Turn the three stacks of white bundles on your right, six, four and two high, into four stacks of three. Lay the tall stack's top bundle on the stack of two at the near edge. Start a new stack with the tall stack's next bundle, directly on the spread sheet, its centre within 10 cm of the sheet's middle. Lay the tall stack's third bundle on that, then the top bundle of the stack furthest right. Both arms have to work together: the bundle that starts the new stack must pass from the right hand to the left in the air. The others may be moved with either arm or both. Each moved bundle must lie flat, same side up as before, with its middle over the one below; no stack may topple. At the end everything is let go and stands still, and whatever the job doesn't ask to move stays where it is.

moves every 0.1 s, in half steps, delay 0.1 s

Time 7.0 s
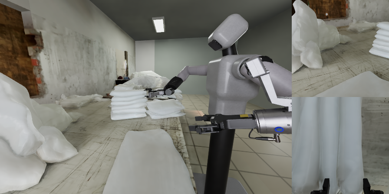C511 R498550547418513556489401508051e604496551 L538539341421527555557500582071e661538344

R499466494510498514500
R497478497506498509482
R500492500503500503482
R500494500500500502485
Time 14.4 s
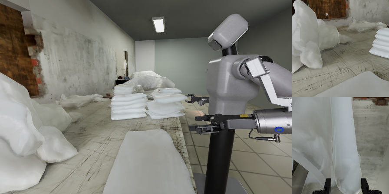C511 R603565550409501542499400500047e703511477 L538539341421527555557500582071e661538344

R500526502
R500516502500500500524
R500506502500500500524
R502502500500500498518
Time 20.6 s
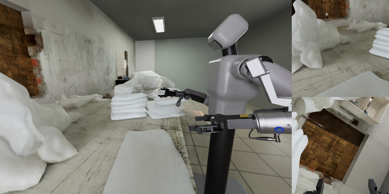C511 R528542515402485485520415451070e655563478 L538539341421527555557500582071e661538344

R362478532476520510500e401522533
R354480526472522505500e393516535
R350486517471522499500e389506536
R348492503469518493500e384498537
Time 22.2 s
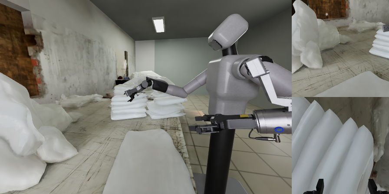C511 R456557527434559548452419533070e578536505 L538539341421527555557500582071e661538344

R529480542485534481500e462426520
R530476538486530485500e469434516
R527476533489526488500e478446512
R523478527490522492500e484456508
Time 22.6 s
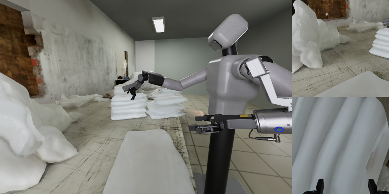C511 R462555533452570552451429551070e571525508 L538539341421527555557500582071e661538344

R517482518493518496500e489466507
R509488512496510499500e493480506
R503494505e499492502
hold
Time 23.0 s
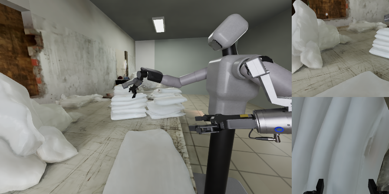C511 R465553537459574553455433559070e569519509 L538539341421527555557500582071e661538344

hold
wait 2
R500510498 L501508496509498496500
R497520497 L502516493516498492500
R497528495500502498500 L504522491520498489500e509476485
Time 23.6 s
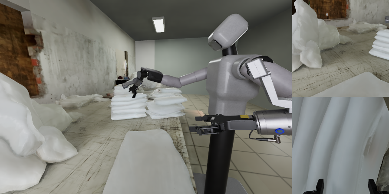C511 R464553537459574553455433559070e569519509 L538540341421527556557495582071e661537344

R497528495 L502522491520498489500e512470481
R497526495 L504528491519496487500
R499526494 L504526491520496489500
R499528496 L504524491520496489500e505482486
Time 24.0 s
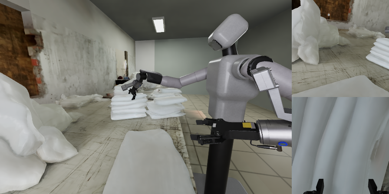C511 R464558536460574554456433559070e569520507 L539544339422524558554479582071e662534341

R499528496 L504522491520498489500e504478483
R500528498 L506526492519498487500
R501528498 L504524491520498489500
R501518498 L504522491520498489500
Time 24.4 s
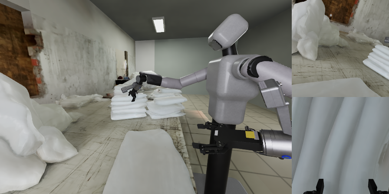C511 R463562536460574554456433559070e569522505 L540548337422521559550463579071e662532339

R501512498 L502522491520496489500e500486485
R501514496507500504492 L502522491520496489500e500482484
R500518492516500513491 L506526492519498487500
R502520485523500517490 L504524491520498489500
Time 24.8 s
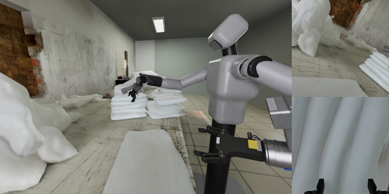C511 R463562536457570557459428556066e570525504 L540552336423518560545449573071e662530337

R503522479525500517494 L504522491520498489500
R503522479525498517494e526560463 L502522491520496489500
R503522479525498517500e526556456 L502522491520496491500
R503522481520500516500 L502522491520496491500e494488483
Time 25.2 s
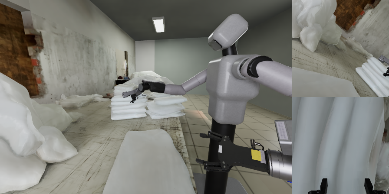C511 R462563534447547571472412538057e575536499 L541557334422515561538434565071e660530336

R504522483517500512500 L502520491522498488500e495484481
R502520485520500516500 L506526492519498487500
R502520485525500518500 L504524491520498489500
R504524483525500517500 L502522491520498489500
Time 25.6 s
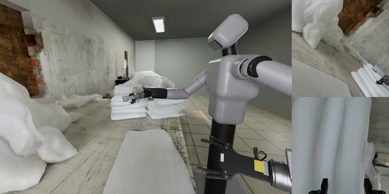C511 R461563532442525578486403521056e578542492 L542561332422512562531422554071e659529334

R504524483522500515500 L502522491520498489500
R503518489512500507500 L502522491520496491500
R503518495 L502522491520496491500
R500492498500500500505 L502520491520498489500e490494486
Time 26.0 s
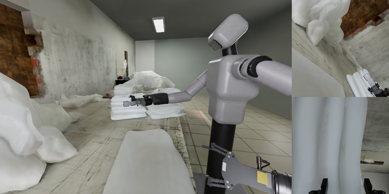C511 R462565530441514580492401511056e580544486 L542565330422509562525414544071e658530333

R500478498500500502505 L502520491520498489500e490492484
R500468498502498501505 L504524493519498487500
R500470500 L504526491520496489500
R501482504492500494500 L502522491520496491500
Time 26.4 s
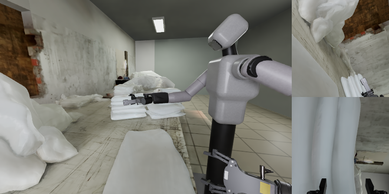C511 R462560530441513579492401511062e580544488 L543569328421506561516406530071e655530331

R502494508483500488500 L502522491520498489500
R498488509483500488500 L502520491520498489500
R499486511483500488500 L502520491520496491500
R499486511483500488507 L502522491520496491500
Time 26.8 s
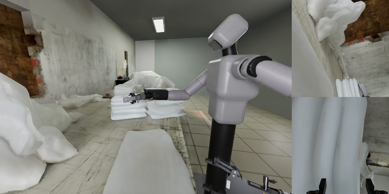C511 R463561531443529577482404523062e579542493 L544573327420503560509402518071e653531330

R499486513480500486507 L502522491520498489500e485490481
R499488513480500486506 L502520491520498489500e484486477
R498484515483500488500e484476510 L504526493519498487500
R496498509487500491500e490488494 L503516495511498493500
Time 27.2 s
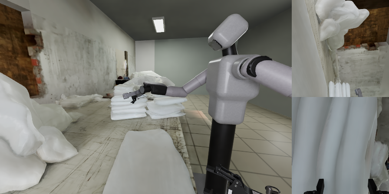C511 R463560533448547571471412537070e576538498 L544577325419500558501400501071e651531328

R498518500490500494500 L500506498
R500528498495500495491 Le494484485
R500528498495500497491 Le496480483
R500518498498500499494 L503504503
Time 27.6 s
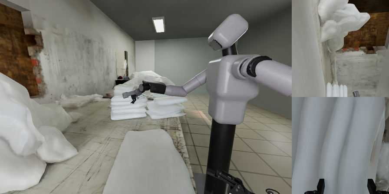C511 R463563534449552569469414541065e575537498 L544578324418499557501400500071e650530327

R501514498
R501514498
R501514498
R503512497
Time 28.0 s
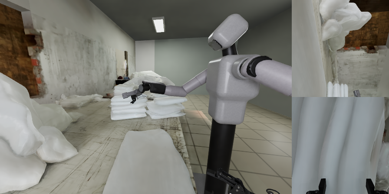C511 R462563534449551569470414541063e575537497 L544578325418500558500400500071e650529326

R502514493505500505500
R500516492515500511500
R501516487520500514494
R502516485520500514494
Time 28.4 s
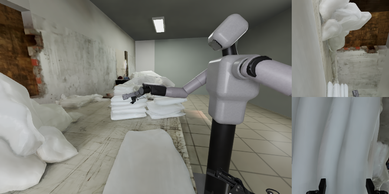C511 R461563534445540574477408532061e577540494 L544578325418500558500400500071e650529325

R503514487520500514493 Le495488489
R503512487520500514500 Le495488489
R503512487520500514500
R501512487520500514500
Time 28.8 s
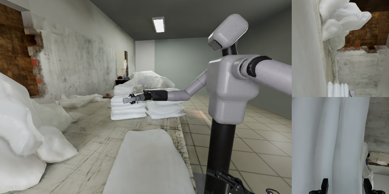C511 R461563532442521579488402517055e579543488 L544578325419500558500400500071e650528324

R502510491510500508500
R502510493
R501508498
R501508498
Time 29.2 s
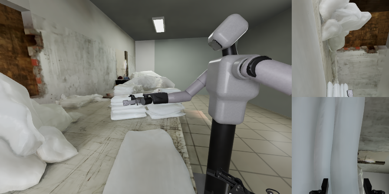C511 R461564531441514580492401512055e579544485 L544578325418500558500400500071e650528324

R501498496502498500500
R503488495505500503500
R503480497508500506494
R502476500510500506494
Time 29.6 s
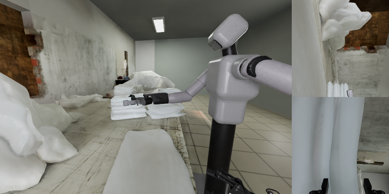C511 R462563530441513580493401510054e580544485 L544578325418500558500400500071e650527324

R500478502507500504500
R500474502507500504500
R500470502508500506500
R498472500508500506500 Le496492493
